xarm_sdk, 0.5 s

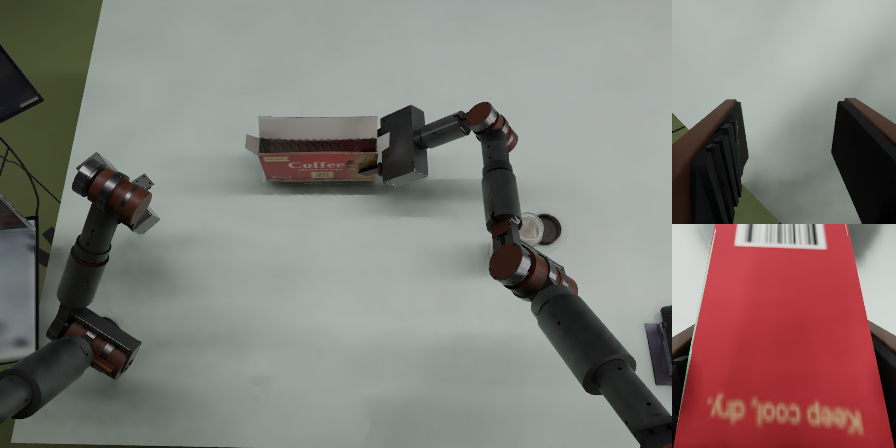R 657 -95 76, 3 71 -71, -100 -3 -8, 42. L 518 364 160, 27 12 -95, -69 -67 -28, 37. Camera 79 -39 1191, 36 1 -93, 1 -100 0
right.set_servo_cartesian([657.2, -94.7, 75.7, -173.6, 44.7, -83.8])
right.set_gripper_position(501)
left.set_servo_cartesian([518.4, 364.3, 160.2, -163.4, -5.6, -47.3])
left.set_gripper_position(434)

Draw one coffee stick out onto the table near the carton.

right.set_servo_cartesian([655.8, -96.4, 75.6, -173.5, 44.7, -83.9])
right.set_gripper_position(477)
left.set_servo_cartesian([526.1, 355.7, 169.6, -161.8, -2.6, -57.3])
left.set_gripper_position(428)
